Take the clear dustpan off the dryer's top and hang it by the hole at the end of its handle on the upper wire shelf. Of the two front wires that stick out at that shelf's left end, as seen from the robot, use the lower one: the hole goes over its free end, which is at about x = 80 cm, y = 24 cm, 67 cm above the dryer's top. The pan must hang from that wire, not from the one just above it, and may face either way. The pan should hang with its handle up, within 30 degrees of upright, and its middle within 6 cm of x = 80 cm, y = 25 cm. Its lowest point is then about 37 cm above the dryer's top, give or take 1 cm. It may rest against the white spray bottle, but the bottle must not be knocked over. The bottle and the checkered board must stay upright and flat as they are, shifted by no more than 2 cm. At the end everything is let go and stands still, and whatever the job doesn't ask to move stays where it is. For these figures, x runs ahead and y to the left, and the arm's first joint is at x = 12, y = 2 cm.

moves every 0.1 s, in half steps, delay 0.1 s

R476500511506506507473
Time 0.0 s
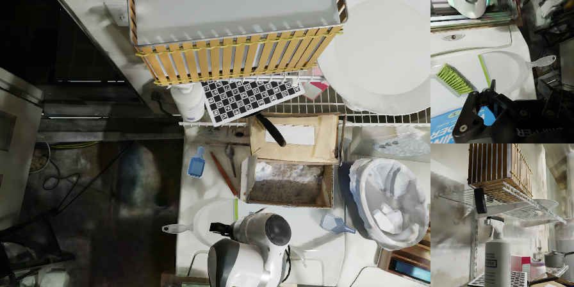C581 R509752212469594485407474528089e516658107

R450502522509510512473
R424502533515516519476
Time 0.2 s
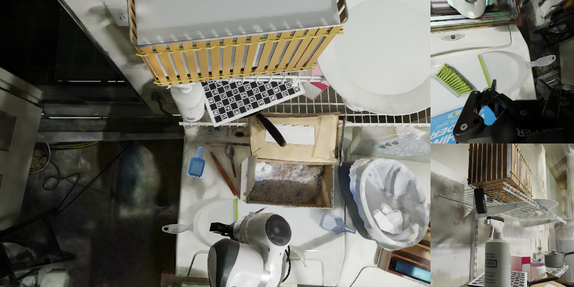C581 R508752213468594486408473528080e516658107

R409502539520520521487
R407502538520522521500
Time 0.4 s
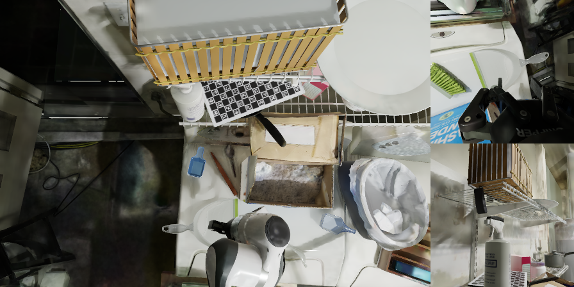C581 R503752216463592490410468530063e516658107

R407498538520524521500
R406494536522526521500
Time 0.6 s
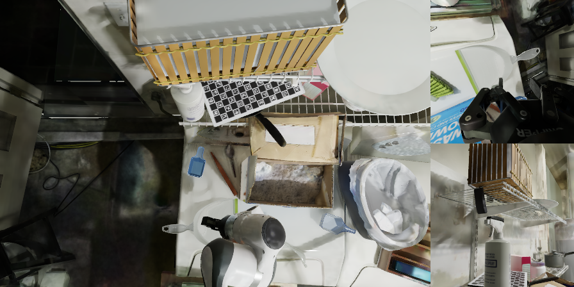C581 R497753220458591496414461532062e516658107

R415492531522524519500
R416490533522526521500
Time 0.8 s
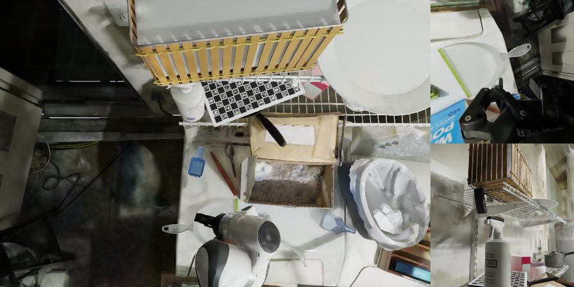C581 R490753223453588503418455534062e516658107

R416488535523528523500
R427488530520526519500
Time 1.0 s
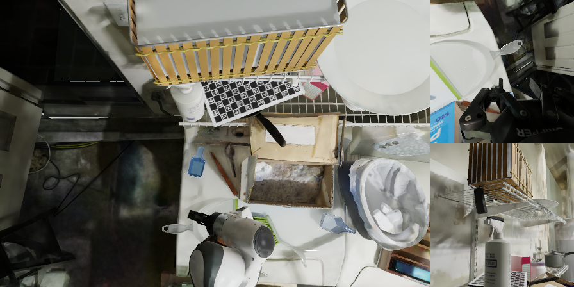C581 R484753227449585511422449536062e517658106

R428486532520528521500
R425484535523532523500
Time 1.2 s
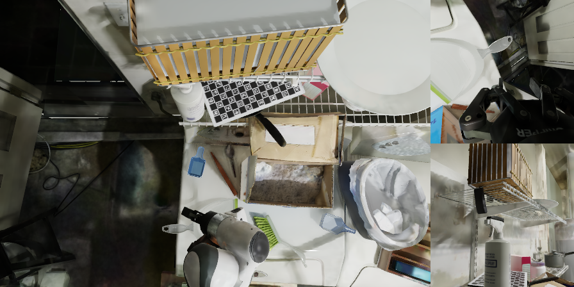C581 R478752230445582518427443538062e518658105

R443486526517526518500
R444488523519526518500
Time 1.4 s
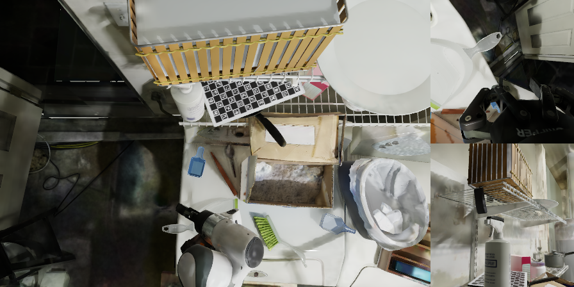C581 R473751233443578526434437541062e518658105

R445484527520530519500
R445484527523538523500
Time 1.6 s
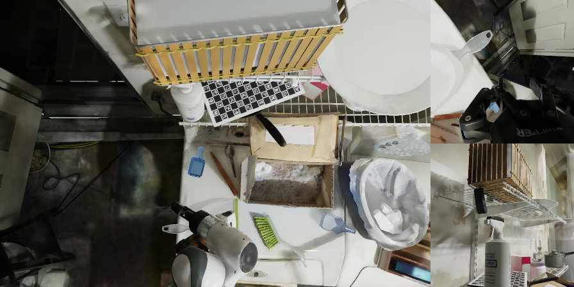C581 R468750236441574533439433542062e519658105

R448490522520542521500
R464502506515544519500
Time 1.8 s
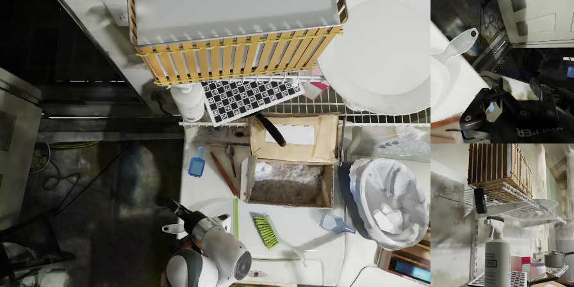C581 R464748238440567543448426543062e520658106

R477510492509546516500
R493524473501548512500
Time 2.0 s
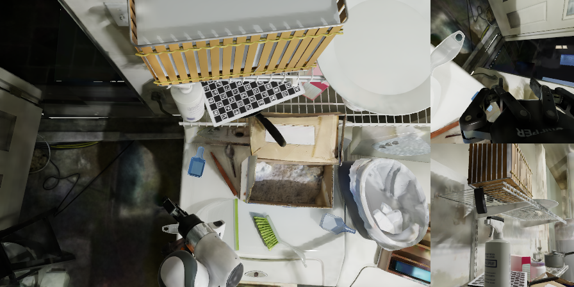C581 R460748239442562553458421546062e521658106

R502530456494548510500
R512540439489546505500
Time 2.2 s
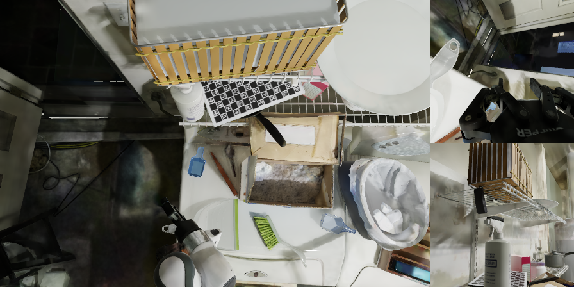C581 R459749237446559560468420550062e521658107

R519546424485544504500
R521534438488534501500
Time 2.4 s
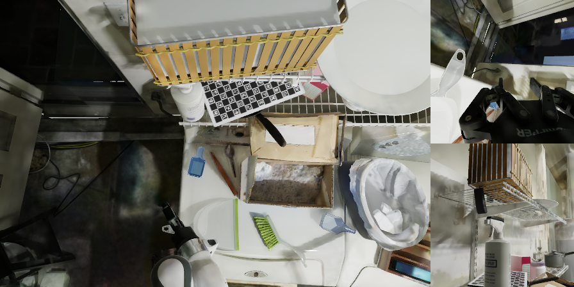C581 R459753233453561564476421557062e520658106

R526530437488532501500
R531528438488532501500
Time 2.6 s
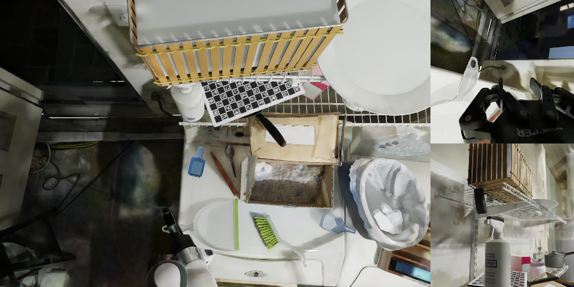C581 R460757228458564565480424562062e518659104

R530528436486532502500
R526526437486528502500e507510471
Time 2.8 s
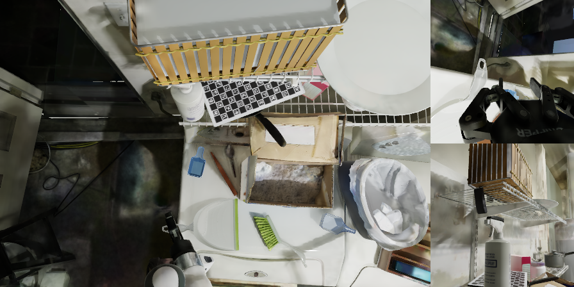C581 R461760223463566565485427566062e517659103

R522520444488524501500
R516516452490520503500
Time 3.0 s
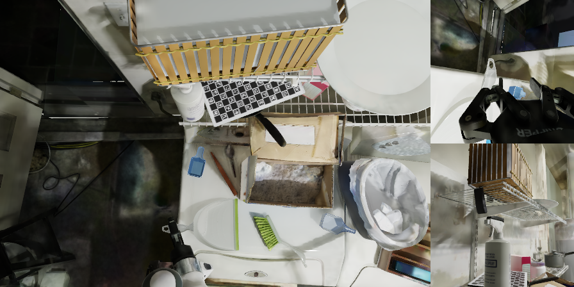C581 R463763219467569564489429570062e517659102

R511512458492516502500
R511506464494512502500
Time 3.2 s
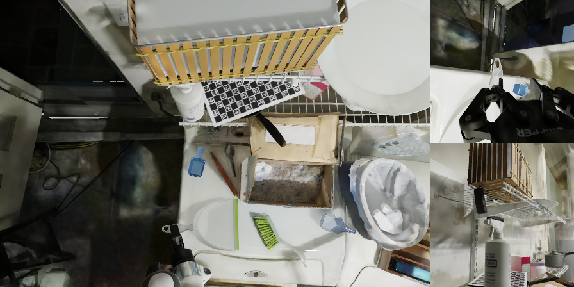C581 R464764216470571564492432573062e517659102

R511504470496510501500
R509502473496510501500
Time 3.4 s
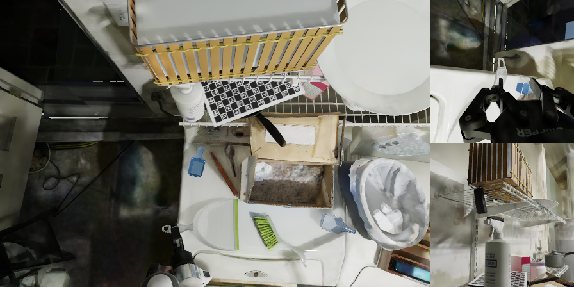C581 R464766214471572563494433574062e517659101

R507502473496510501500
R507502473496508501500
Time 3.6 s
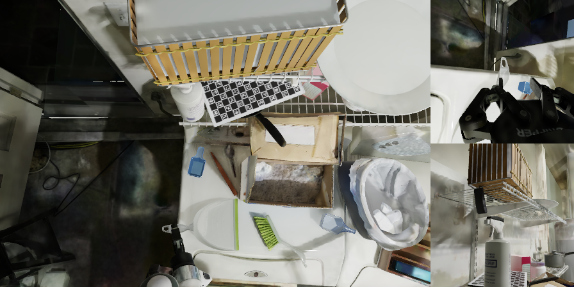C581 R465766213472573563495434575062e518659101

R505504474496508501500
R504502478498506501500
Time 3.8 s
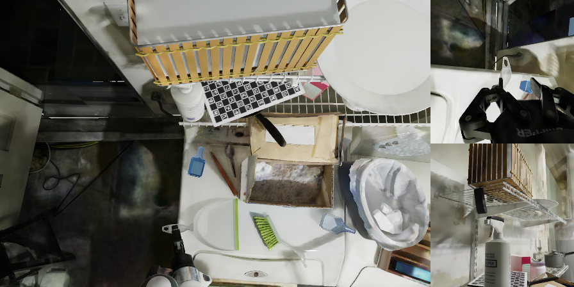C581 R465767212473574562496435576062e518659101

R504500484
R505496486
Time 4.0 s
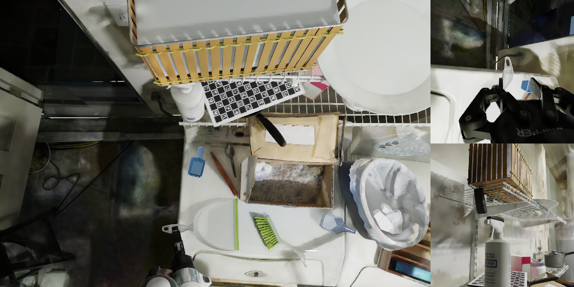C581 R465768211474574562496435576062e518660101

R506494490
R506494490
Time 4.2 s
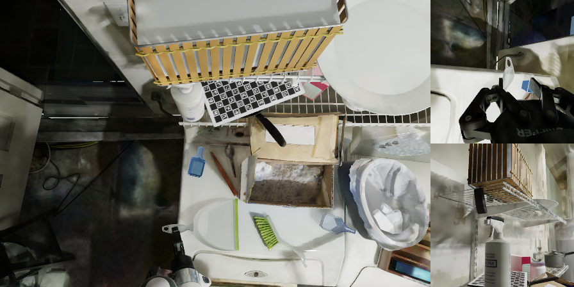C581 R465768210474574562496435576062e518660101

R504494491
R502494491
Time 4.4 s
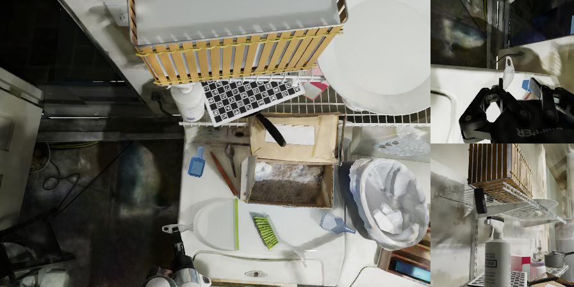C581 R465768210475575562497436577062e518660101

R500492494
R501494496
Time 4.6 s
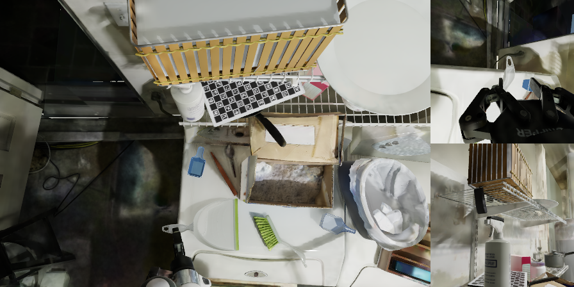C581 R465768210475575562497436577062e518660101

R501496498
hold
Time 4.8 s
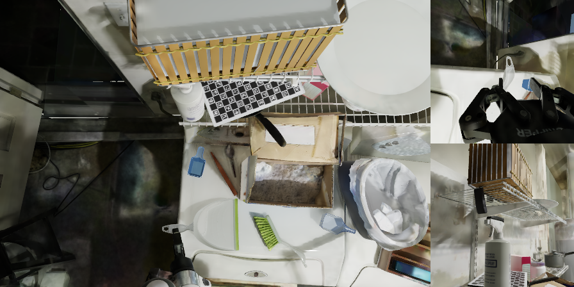C581 R465767209475574562498435576062e519660100

hold
hold
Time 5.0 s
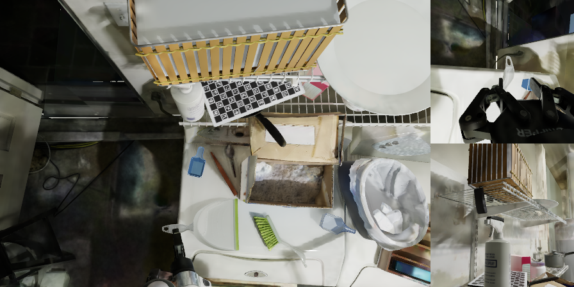C581 R466767209475574562498435576062e519660099

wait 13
R494516510
R492532517
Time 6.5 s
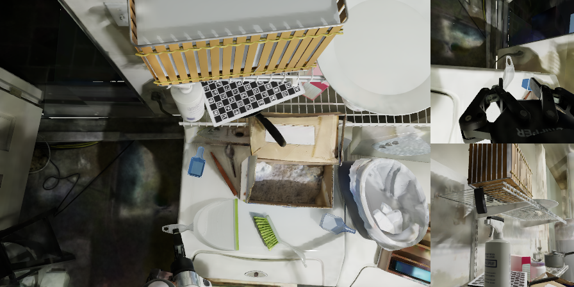C581 R465767209475574562498435576062e519660099

R490544525501502502500
R495548528
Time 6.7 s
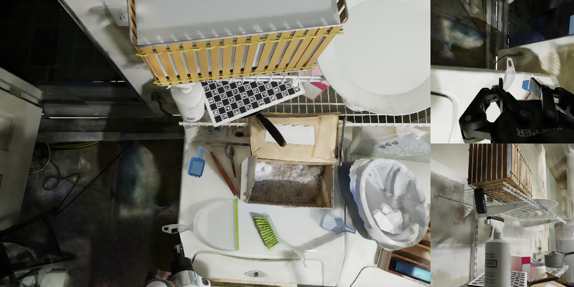C581 R464769209474574562497435576062e515660099

R500546529
R499536527
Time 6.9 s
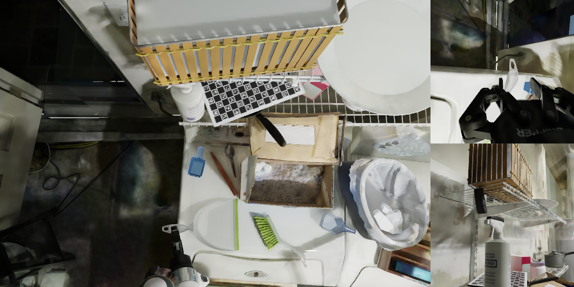C581 R463772211474574562497435576062e509661098

R497526526
R494516524
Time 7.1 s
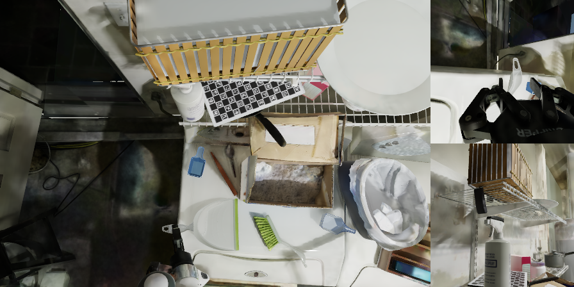C581 R464776212475574562498435576062e504661099

R494512524
R494510524
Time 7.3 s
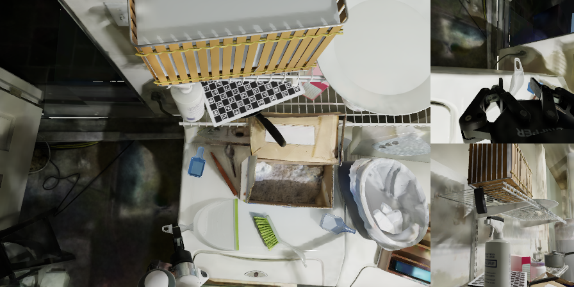C581 R463777213475574562499436577062e501661099

R496508522
R496506522
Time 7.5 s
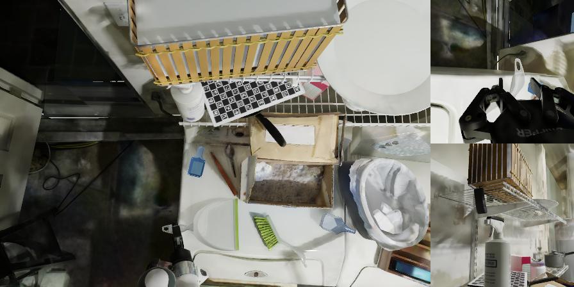C581 R463778214475574562499436576062e499661100

R495506520
R495502518504498499460e476504504
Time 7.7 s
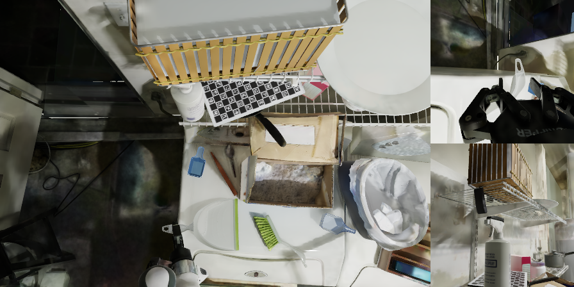C581 R463779214475574562499436576062e498661100

R496500516504498499460e480504503
R498498515504498499460
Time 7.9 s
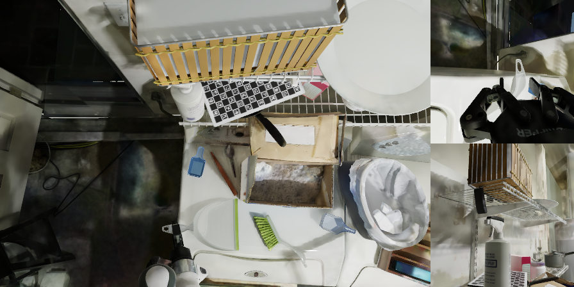C581 R463780215475574562499436576053e496661101

R499496513504500501460
R499494513504500501463
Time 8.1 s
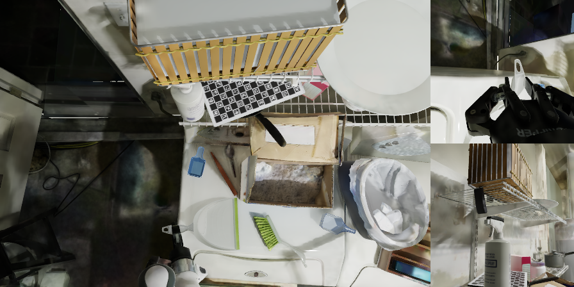C581 R462780215475574562498435576035e496662101

R501496512504500501469
R501494512502498501469
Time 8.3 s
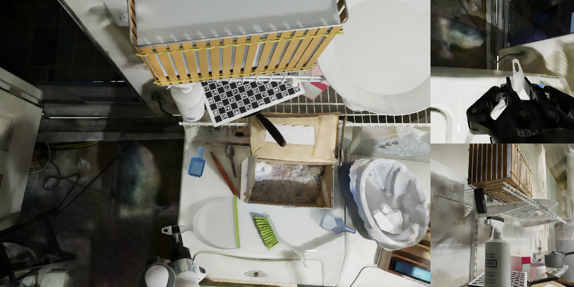C581 R462780215475574562499435576032e495662101

R503494510502500499469
R504494505
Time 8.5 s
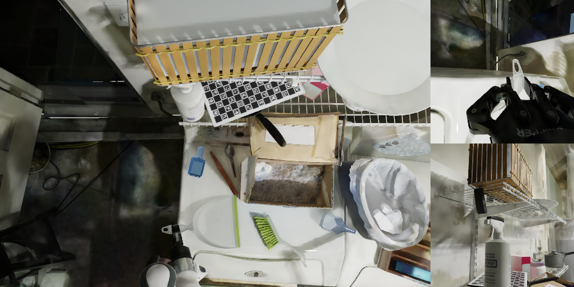C581 R462780216475574563499435576032e495662101

R501494504
R501496502
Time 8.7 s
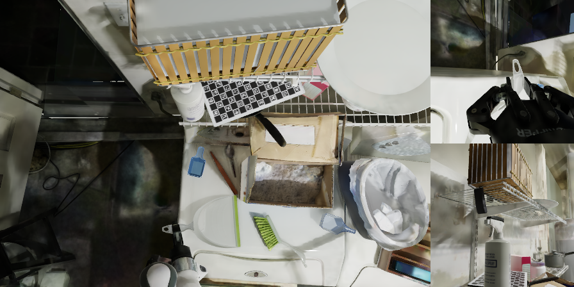C581 R462780216475574563499435576032e495662101

R501496502
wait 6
R489476497
R474452495
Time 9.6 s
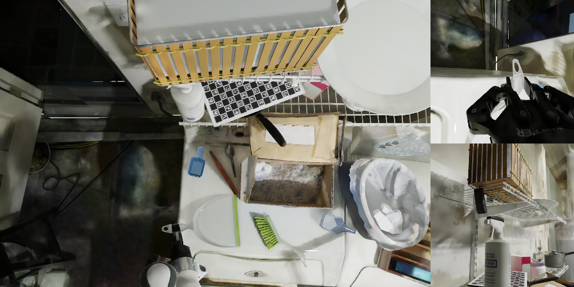C581 R462779217475573563499434576032e495662101

R451416495
R431392492499498502490
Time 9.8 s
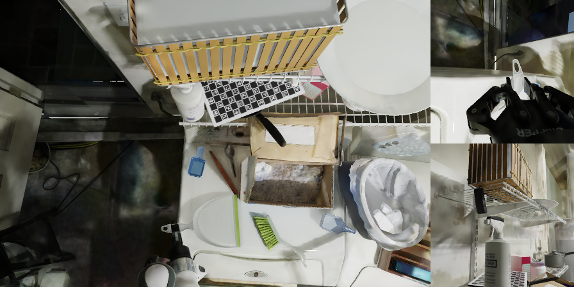C581 R461775217476573564499434575032e498661101

R425382498508496514490
R426384503515494525490
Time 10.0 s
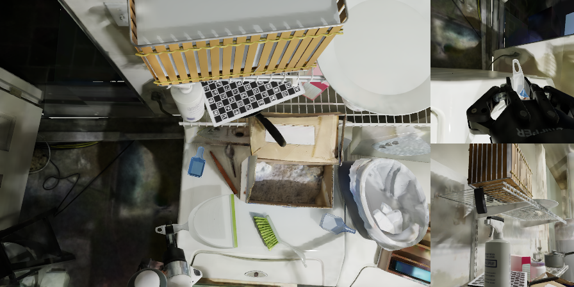C581 R457765217475571566499432573032e504660101

R438384515522492534490
R449374520525490539490
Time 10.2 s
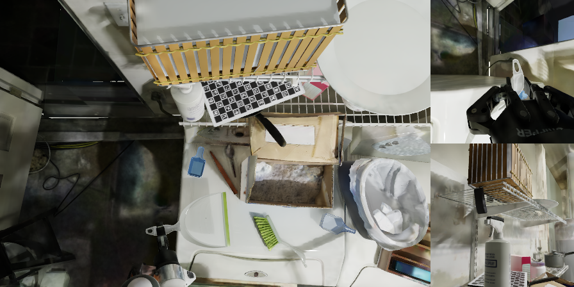C581 R451757218470567568502429571032e509660100

R452362528524488543490
R455356531520486544490
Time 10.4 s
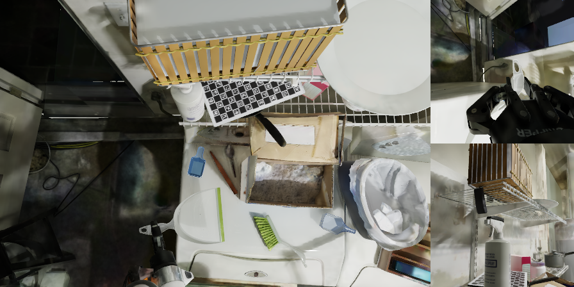C581 R448748221463560571507425566032e512661096

R459356538515482546490
R460362542508480545490
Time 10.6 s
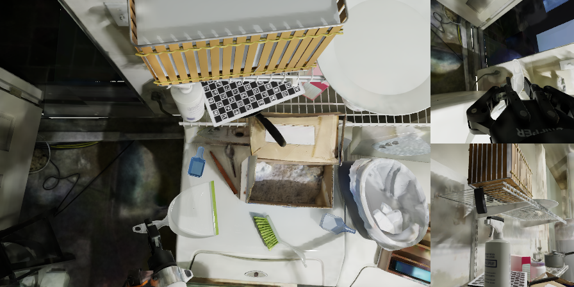C581 R445736224455551574513422561032e516662094

R466370549502480545490e585494539
R467376553498480544490e581494553
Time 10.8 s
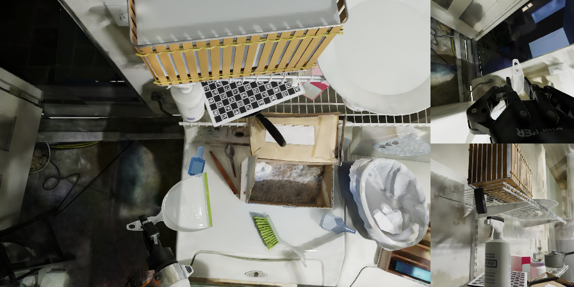C581 R444724228447542574519422559032e523663094

R468382556493478543490
R468384558491478542490
